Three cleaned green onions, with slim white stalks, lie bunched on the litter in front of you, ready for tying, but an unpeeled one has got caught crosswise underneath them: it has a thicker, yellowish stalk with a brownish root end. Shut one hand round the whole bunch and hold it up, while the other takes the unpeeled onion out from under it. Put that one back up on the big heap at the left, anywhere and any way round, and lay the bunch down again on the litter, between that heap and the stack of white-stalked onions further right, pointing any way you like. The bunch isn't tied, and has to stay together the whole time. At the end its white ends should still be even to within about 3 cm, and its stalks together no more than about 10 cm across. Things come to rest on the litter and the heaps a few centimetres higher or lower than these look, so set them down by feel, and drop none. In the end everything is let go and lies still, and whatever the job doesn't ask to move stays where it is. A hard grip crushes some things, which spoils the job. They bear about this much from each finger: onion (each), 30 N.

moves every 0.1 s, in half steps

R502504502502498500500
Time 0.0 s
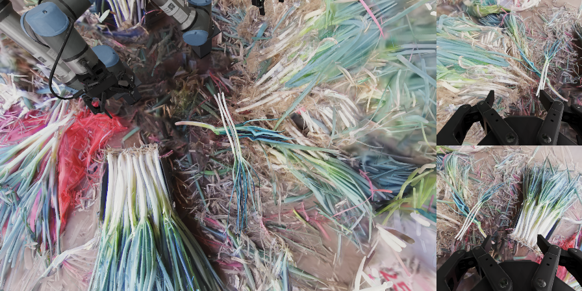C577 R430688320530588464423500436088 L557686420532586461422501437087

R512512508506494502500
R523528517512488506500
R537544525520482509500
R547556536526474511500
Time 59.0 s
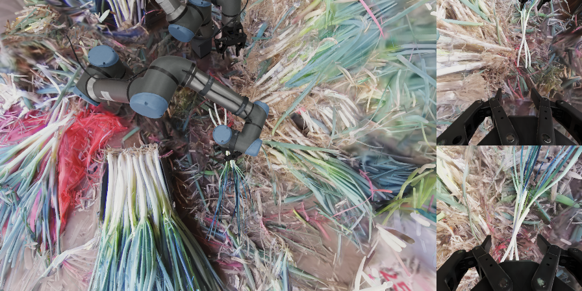C577 R526800319518598509411520458088 L522747411507596474403500475061

R498484498
R498486498
R498486498
R498488498
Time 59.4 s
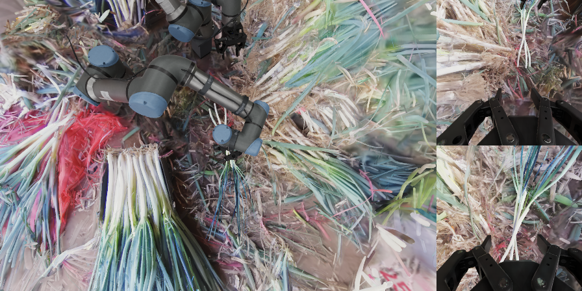C577 R526798319518598509411520458088 L522747411506596474403500475061

R500488498
R500488498
R500490498
R498490498
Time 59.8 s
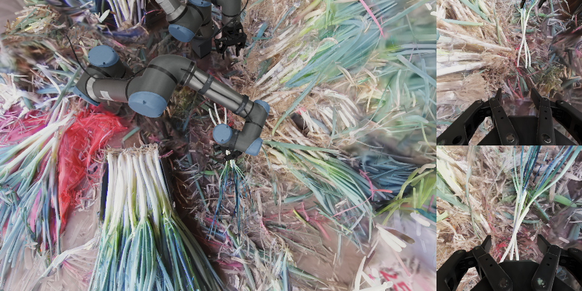C577 R526797319518598509411520458088 L522747411506596474403500475061

R500490498
R498490498
R500490498
R498490498
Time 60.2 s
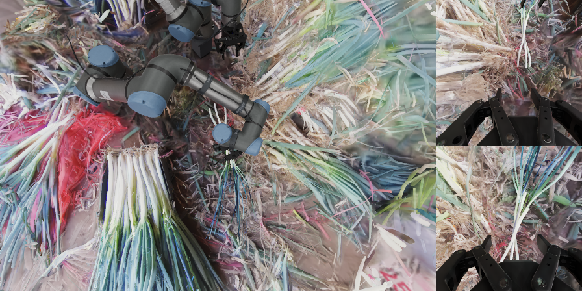C577 R526796319518598509411520458088 L522747411507596474403500475061

R500490498
R498490498
R498490498
R498492498
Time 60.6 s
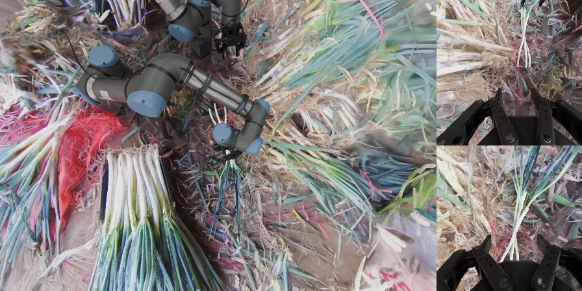C577 R526795319518598509411520458088 L522747411506596474403500475061

R498494498
R500496498
R500496498
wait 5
L506496502500502498500
L520486513502506498500
L537470527502510500500
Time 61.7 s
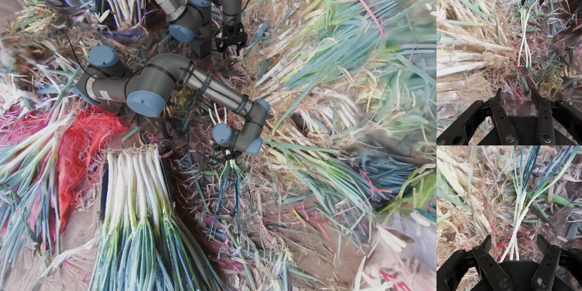C577 R525794318518598509411520458088 L524746413506596474403500477061

L553456542504514500500
L556446550504518500500
L554444554504520500500
L546446554502518500500
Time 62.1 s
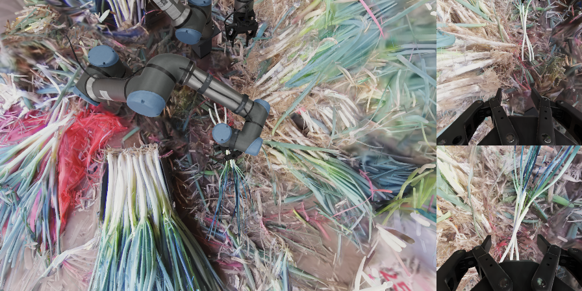C577 R526794318518598509411520458088 L534737422503597476401500487061

L534456545500514500500
L521470531500508500500
L510486512
L504496502
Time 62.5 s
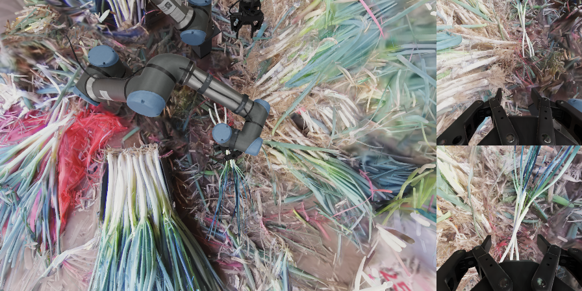C577 R526794318518598509411520458088 L537732427502597476400500492061

hold
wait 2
R497512516500504504500
R492542554498512512500
R481580599495522524500
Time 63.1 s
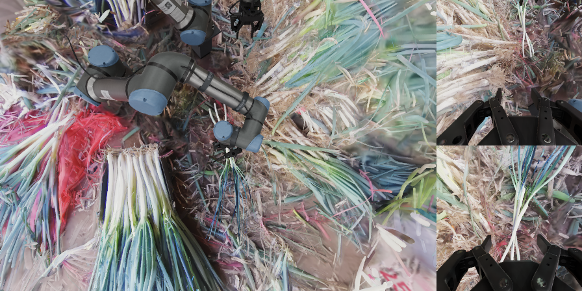C577 R525798324514599507409516463088 L537732427502597476400500492061

R468598627491528528500
R458592619489528528500
R463568585489520520500
R483530539494510510500
